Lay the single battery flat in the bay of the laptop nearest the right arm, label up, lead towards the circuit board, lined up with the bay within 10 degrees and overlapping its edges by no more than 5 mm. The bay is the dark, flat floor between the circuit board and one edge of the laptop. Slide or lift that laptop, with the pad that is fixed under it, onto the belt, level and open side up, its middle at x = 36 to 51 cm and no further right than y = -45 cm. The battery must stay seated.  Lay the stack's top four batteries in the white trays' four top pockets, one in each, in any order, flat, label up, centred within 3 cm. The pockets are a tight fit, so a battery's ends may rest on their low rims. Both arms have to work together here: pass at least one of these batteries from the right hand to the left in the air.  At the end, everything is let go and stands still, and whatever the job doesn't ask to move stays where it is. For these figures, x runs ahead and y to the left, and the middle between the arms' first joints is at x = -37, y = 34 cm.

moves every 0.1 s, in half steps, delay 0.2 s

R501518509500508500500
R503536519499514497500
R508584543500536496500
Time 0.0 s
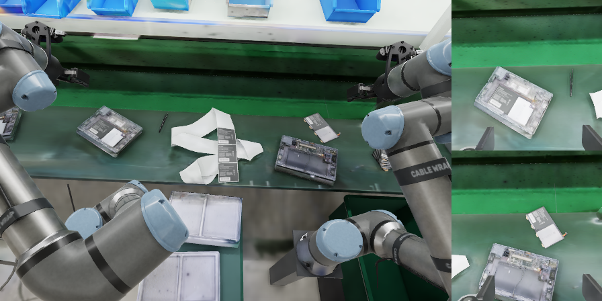C557 R609641388501587549600501496087 L386641400500587549600502495087

R510628563499552491500
R515668582498570488500
R516694596499580487500
R518710601499588487500
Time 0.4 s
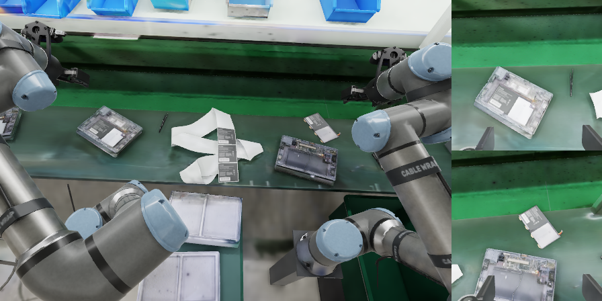C557 R610652394510587547598499480087 L386641400500587549600502495087

R518718605500590485500
R518720605500592485500
R518722605500590485500
R517718605500584485500
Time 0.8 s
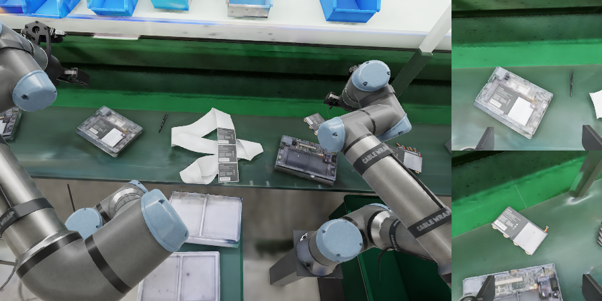C557 R612677407531587539584494446087 L386641400500587549600502495087

R517714605499576487500
R514706606498562488500
R514694610499552491500
R511674602500536494500
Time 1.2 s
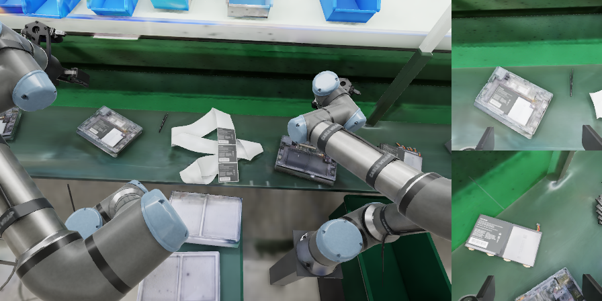C557 R613703420547585524560489421087 L386641400500587549600502495087

R509656597500524496500
R509622577501514498500
R507592561501508498500
R505560539
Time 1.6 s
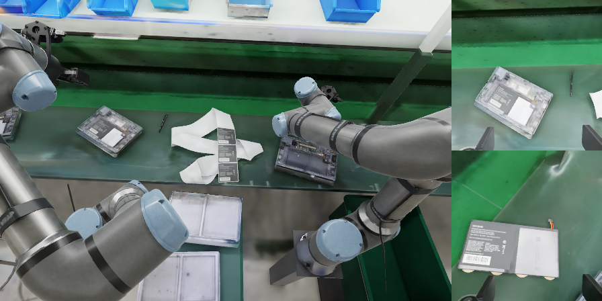C557 R614723432552583517548487413087 L386641400500587549600502495087

R502534525
R501518513
R501508507
R500504504
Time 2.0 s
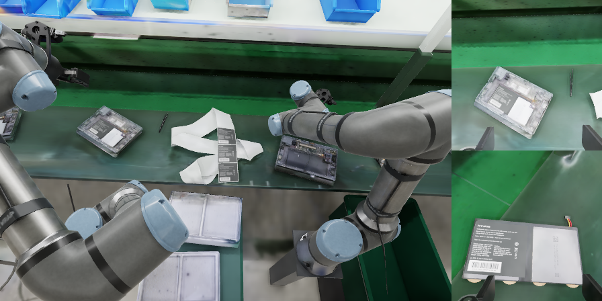C557 R615730437553583516547487412087 L386641400500587549600502495087

hold
hold
hold
hold
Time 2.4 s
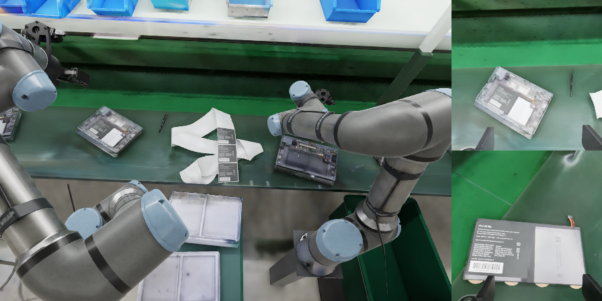C557 R615731437553583516546487412087 L386641400500587549600502495087

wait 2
R502504510
R503506519
R506516548
R507526575
R508536588
R509546593
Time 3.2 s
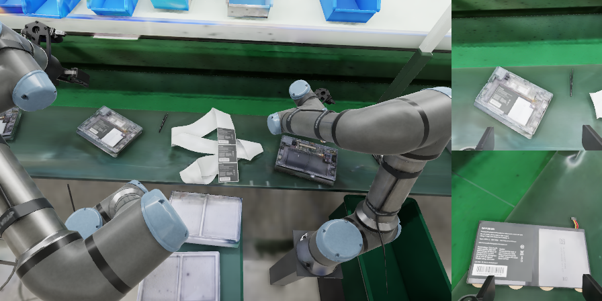C557 R615732441553583516546488412087 L386641400500587549600502495087

R506552572
R505554550
R504550528
R503544514
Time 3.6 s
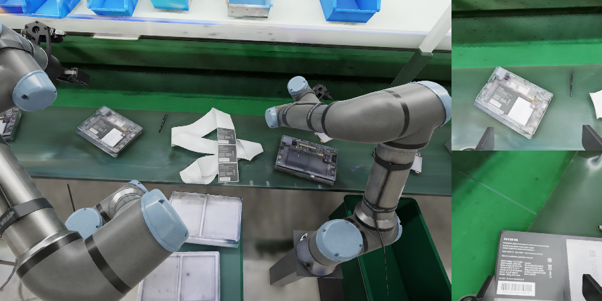C557 R616737451553583516546488412087 L386641400500587549600502495087

R502532505
R502522501
R502514496
R500508494
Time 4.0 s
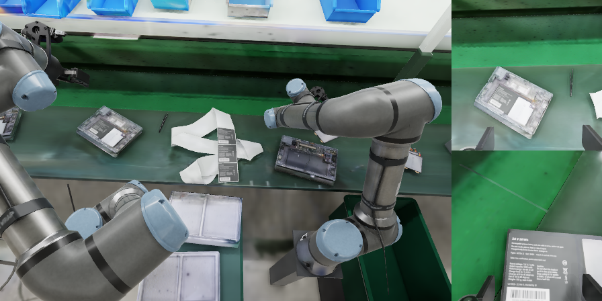C557 R616742453553583516546488412087 L386641400500587549600502495087

R504506486500498500500
R503504482500494500500
R508502475500488500500
R512500471500482500500
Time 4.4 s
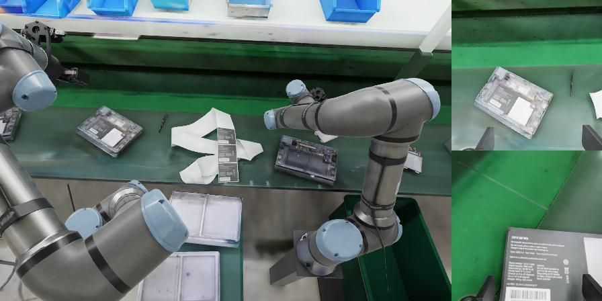C557 R617743452553583516546488412087 L386641400500587549600502495087

R523498462500474500500
R532498455500470500500
R540498452500472500500
R547498450499474502500
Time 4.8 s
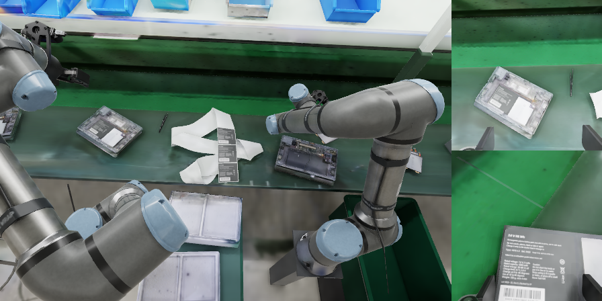C557 R618743449552583520552488416087 L386641400500587549600502495087

R554498455500480500500
R557498457500484500500
R562498461500492500500
R565498464500500500500
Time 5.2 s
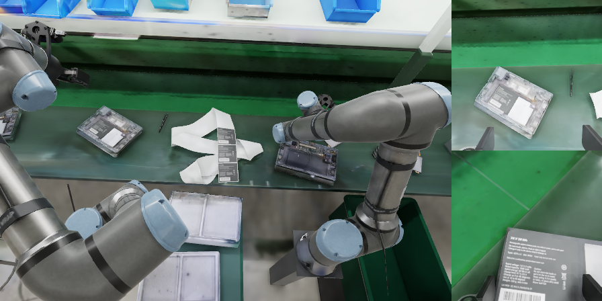C557 R624743443549583526562488422087 L386641400500587549600502495087

R565498469500508500500
R566498472500512500500
R561500474497516501500
R556500476497518501500
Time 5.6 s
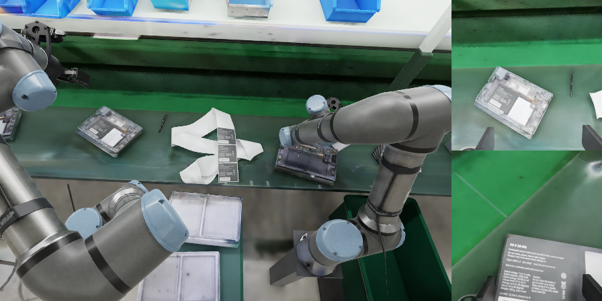C557 R632743439549583526561488422087 L386641400500587549600502495087

R541500480498514499500
R527500488500510500500
R517500492
R509500495
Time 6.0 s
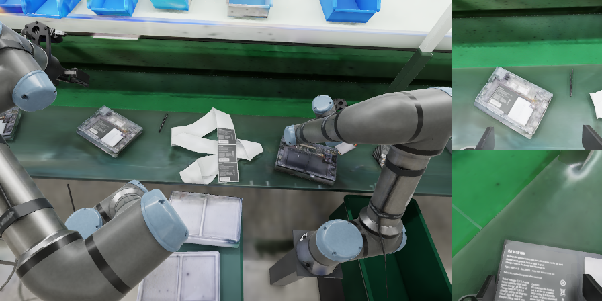C557 R638743437551583522556488418087 L386641400500587549600502495087

R504500495
R502500496
hold
hold
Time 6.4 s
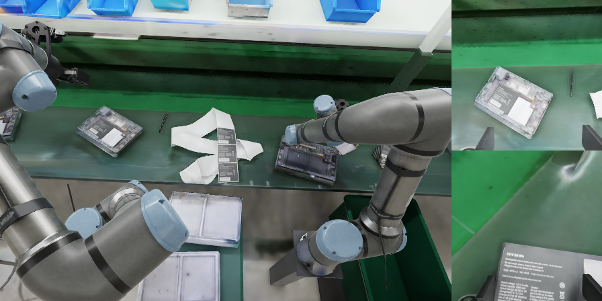C557 R639743436551583522555488417087 L386641400500587549600502495087

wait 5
R496502498498508499500
R494504498498516499500
R498504495498516499500
R500504494500514500500
R511504483500510500500
R524504475500510500500
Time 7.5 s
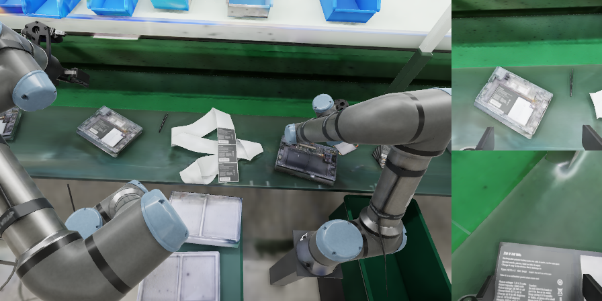C557 R639743435552583519550487415088 L386641400500587549600502495087

R535504463498512499500
R546504452498514499500
R500500500500500500500
R500500500
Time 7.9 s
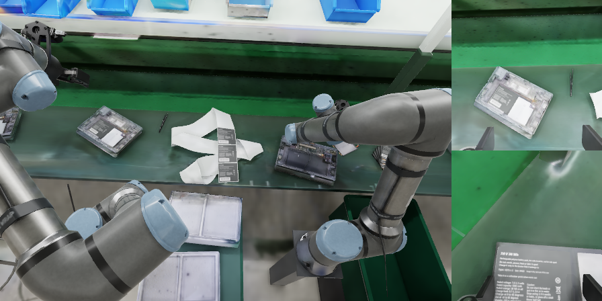C557 R640743434553583518548488413088 L386641400500587549600502495087

R485500515
R476500527
R476500525
R483500521
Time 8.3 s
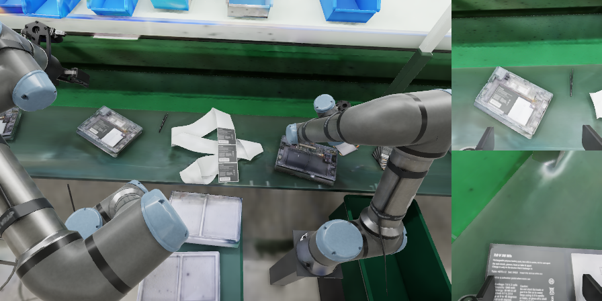C557 R640743434553583517548487413087 L386641400500587549600502495087

R488500512
R494500508
R495500507
R498500506
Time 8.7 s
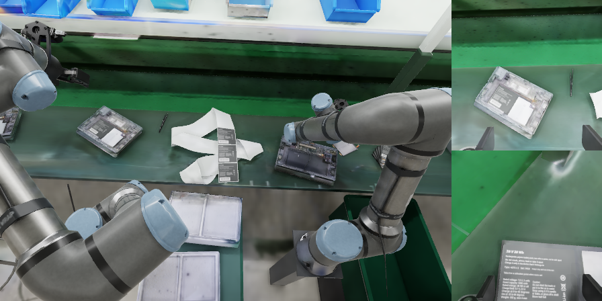C557 R638743435553583517548487413087 L386641400500587549600502495087

R498500506
hold
hold
hold
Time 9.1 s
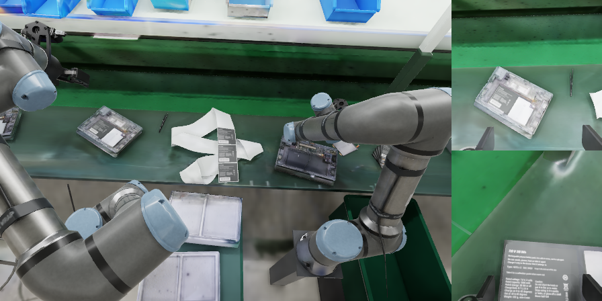C557 R638743436553583518549488413087 L386641400500587549600502495087

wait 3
R499502497
R498504499
R498504499
R499504497
R502504496
R504502495
R508502491
R514500488
R521500481498504499500
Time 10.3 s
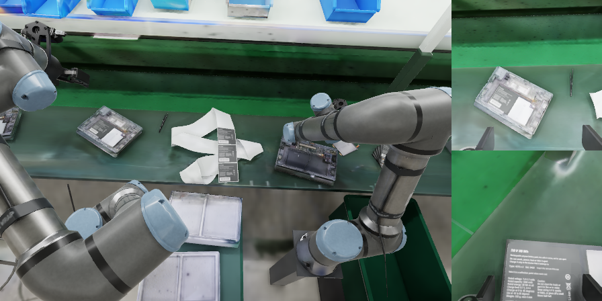C557 R638743436552583518549488413087 L386641400500587549600502495087

R527498477500506500500
R534496471500510500500
R541496465500514500500
R543496460500516500500
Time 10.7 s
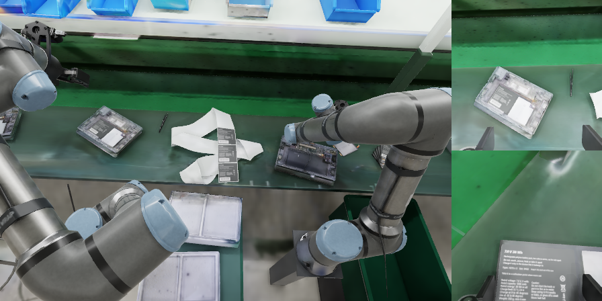C557 R640744434553583517547488413087 L386641400500587549600502495087

R547496457500518500500
R546498452500518500500
R544498451500518500500
R543498449500518500500
